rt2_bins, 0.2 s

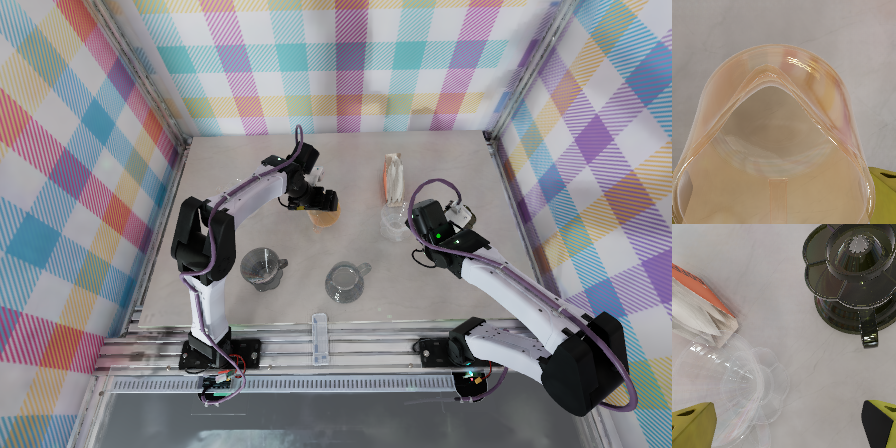R 286 -240 137, 67 -19 -72, -60 -71 -36, 73. L 395 60 83, 19 -31 -93, -22 -94 27, 83. Camera -108 1 854, 50 1 -87, -1 -100 -1

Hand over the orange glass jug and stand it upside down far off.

0 144 148 141 175 117 137 52 139 113 140 87 125 149 139
